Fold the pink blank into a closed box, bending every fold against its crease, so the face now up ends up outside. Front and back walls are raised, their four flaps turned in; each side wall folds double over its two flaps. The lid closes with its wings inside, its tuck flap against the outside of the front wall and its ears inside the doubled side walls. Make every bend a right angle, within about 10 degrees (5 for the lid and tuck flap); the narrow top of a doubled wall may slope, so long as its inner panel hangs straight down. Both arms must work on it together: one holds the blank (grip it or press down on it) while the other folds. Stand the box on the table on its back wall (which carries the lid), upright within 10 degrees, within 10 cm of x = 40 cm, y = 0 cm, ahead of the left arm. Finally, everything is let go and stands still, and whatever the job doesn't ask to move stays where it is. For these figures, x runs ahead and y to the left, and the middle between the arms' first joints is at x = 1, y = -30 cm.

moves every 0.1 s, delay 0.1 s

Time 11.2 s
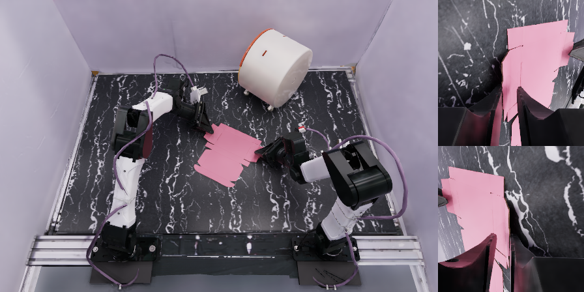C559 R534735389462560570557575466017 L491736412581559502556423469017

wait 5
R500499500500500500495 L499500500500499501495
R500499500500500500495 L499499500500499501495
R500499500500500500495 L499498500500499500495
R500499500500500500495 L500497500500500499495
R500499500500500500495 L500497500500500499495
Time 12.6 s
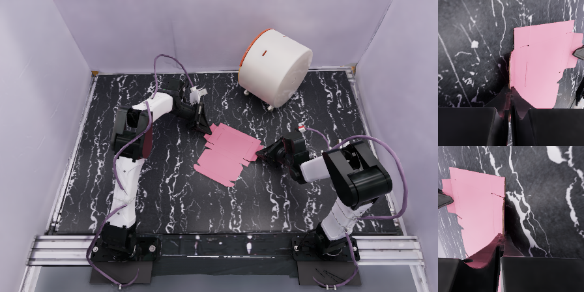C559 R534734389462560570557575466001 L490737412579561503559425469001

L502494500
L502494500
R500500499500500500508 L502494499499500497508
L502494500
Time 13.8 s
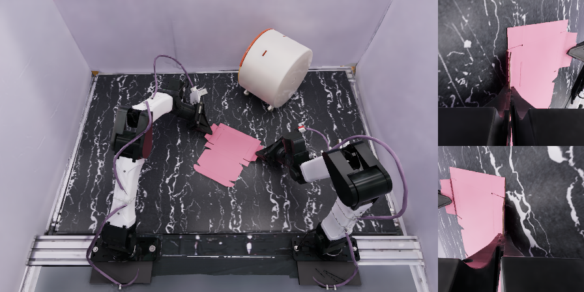C559 R534734389462560570557575467001 L491736412581559502556423470001

hold
hold
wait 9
R499496499500499501490 L498491497501499501490
R498493499501497501499 L495481494
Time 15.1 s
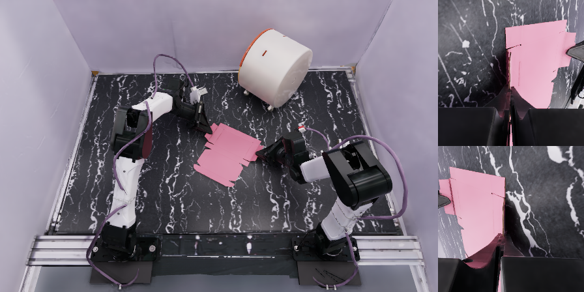C559 R534734389462560570557575467001 L491735412581559502556423469001

R496489498501495502499 L492471489501496502500
R494488497501493502499 L489466485501494503500
R489488495500491502499 L486466481500493504500
R487489496500490502499 L483468482500492504500
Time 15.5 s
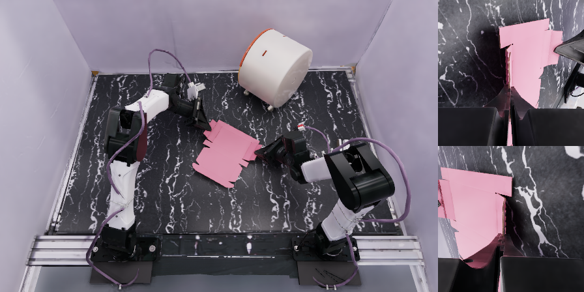C559 R532731388457558569557577471001 L489723408581559506558424470001

R490491498500492502499 L486483488499494503500
R487490499500492502499 L485485487498493504500
R484489498500491503499 L484485485498492504500
R484490498500492502499 L485490485498493505500
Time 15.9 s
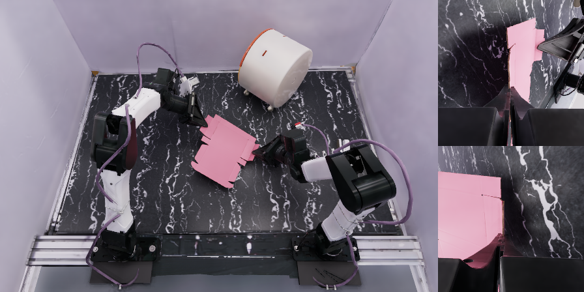C559 R530730387453557567557578474001 L487713405580559512560425472001

R482487500501491503499 L484481483499492504500
R480486501501491503499 L484477483499491504500
R482489499500491503499 L485485484498492505500
R479489498500491503499 L485482483498491505500
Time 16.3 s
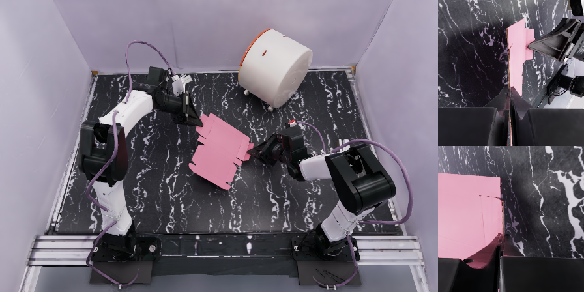C559 R524726387445554564556580481001 L483702399577560519563426476001

R477491498499491503499 L485481481497491505500
R479494496498491502499 L485489483496492505500
R475493497498491502499 L484484481496491505500
R472495496498490502499 L484484479495489505500
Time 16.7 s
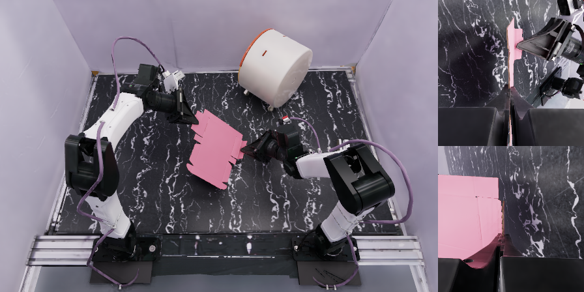C559 R518722387439550562555582487001 L480693395575561525565428479001

R477500495496491501499 L486493482494491505500
R472501496496490502499 L486490481494489506500
R469501496496489502499 L486489481494489506500
R462501494495488503499 L485488481493487506500
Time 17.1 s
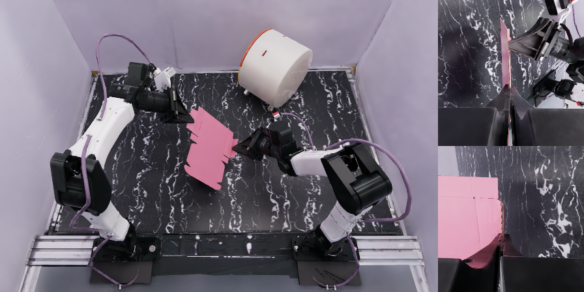C559 R509719386432547556553584494001 L477683389571562533569429484001

R458499494495487503499 L485484479493486506500
R458499494495488503499 L486485481493486506500
R458500495495488502499 L487487484493486506500
R459500495495491502499 L487490489493489506500
